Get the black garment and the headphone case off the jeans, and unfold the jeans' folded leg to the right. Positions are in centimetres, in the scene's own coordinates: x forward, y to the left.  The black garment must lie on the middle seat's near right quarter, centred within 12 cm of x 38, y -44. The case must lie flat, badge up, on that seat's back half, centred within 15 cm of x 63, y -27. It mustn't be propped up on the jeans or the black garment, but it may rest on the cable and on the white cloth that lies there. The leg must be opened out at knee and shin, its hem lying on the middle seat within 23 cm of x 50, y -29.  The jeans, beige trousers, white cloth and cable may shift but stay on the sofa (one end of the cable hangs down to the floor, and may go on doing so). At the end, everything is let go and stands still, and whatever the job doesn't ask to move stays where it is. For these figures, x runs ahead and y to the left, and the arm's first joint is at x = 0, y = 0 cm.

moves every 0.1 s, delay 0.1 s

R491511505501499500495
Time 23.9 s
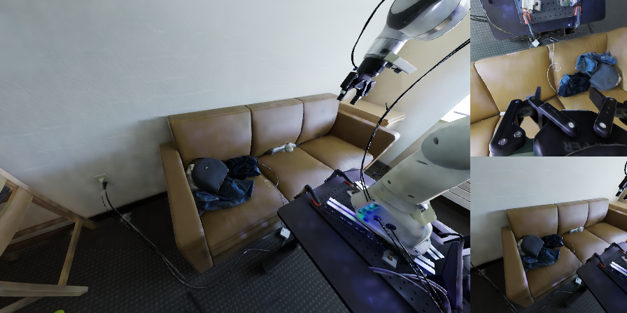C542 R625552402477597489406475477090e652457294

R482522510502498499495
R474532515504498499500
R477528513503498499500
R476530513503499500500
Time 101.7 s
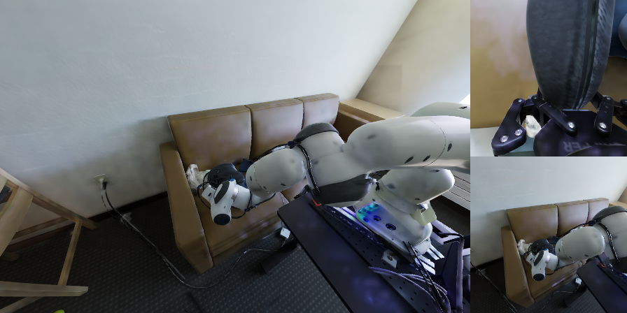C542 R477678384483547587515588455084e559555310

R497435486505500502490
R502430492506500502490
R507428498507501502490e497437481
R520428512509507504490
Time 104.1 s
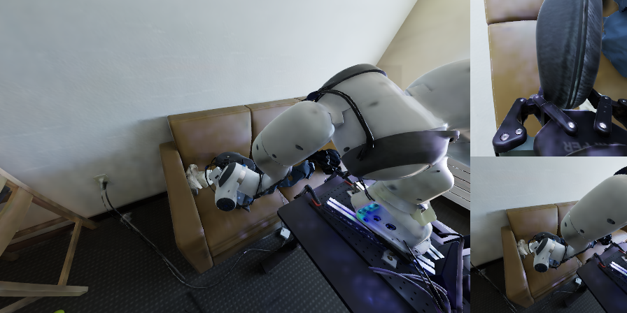C542 R492646390497540592502592460080e557524304

R503495502
R504501502
R503503502
R500503502
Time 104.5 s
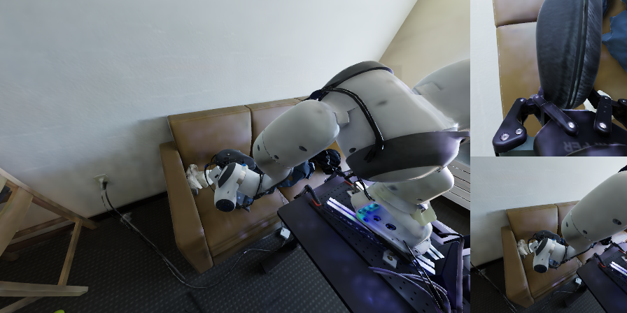C542 R493645390498537593501593463080e558524303

R498502501
R497502501
R497502501
R497502501
R497502501
R497502501
R497502501
R497502501
R497502501
R510502510500503500490
R523502518500506499490
R535502526501509499490
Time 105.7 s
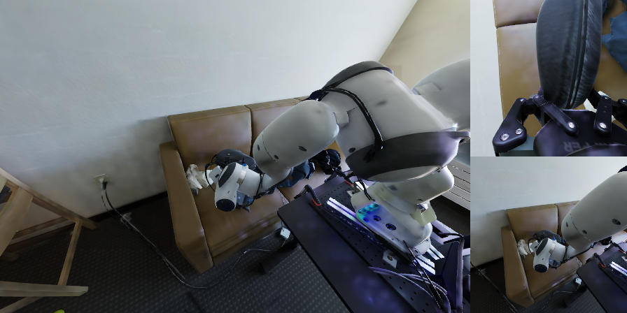C542 R494645392499537593501593463080e557524304

R532501522501508500490
R537500521501509500490
R540499520501510500490
R545498522501511500490
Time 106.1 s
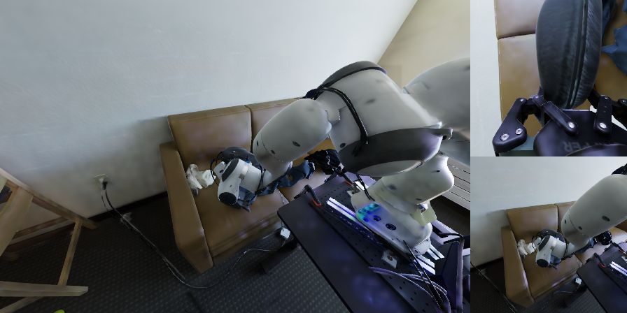C542 R503646400506536593498593464080e557524307

R537497516501509500490
R539497518501510499490
R540496519501511499490
R545496521501512499490
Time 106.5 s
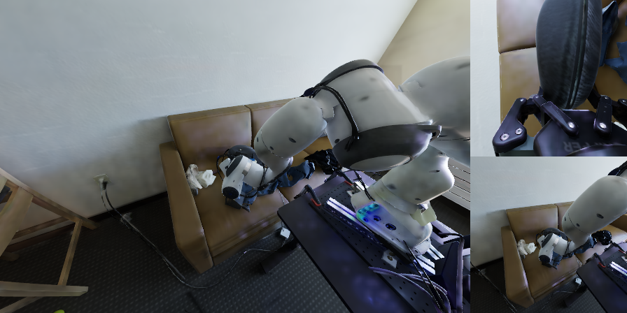C542 R512646407514535592496594465080e557524310

R537496516501509500490
R539496517501510500490
R541496518501510500490
R545496521501512500490
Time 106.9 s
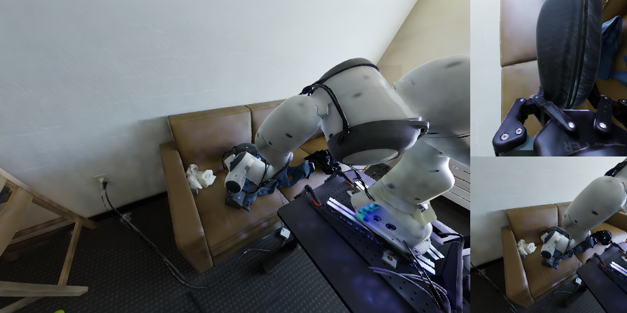C542 R522646413522534591493594466080e557524313

R537496516501509500490
R539497517501510499490
R540498518501511499490
R544499520501512499490
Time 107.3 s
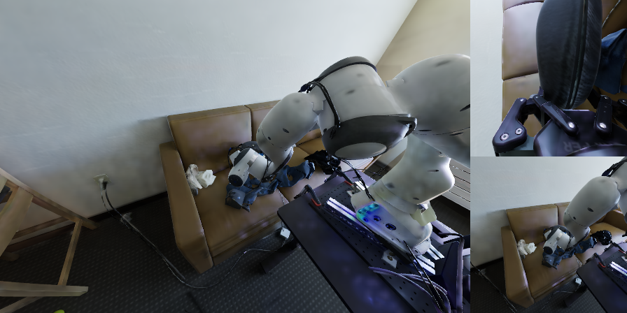C542 R532646420530534589490594468080e557524317

R536499515501509499490
R538500517501510499490
R539502518501510499490
R543503521502512499490
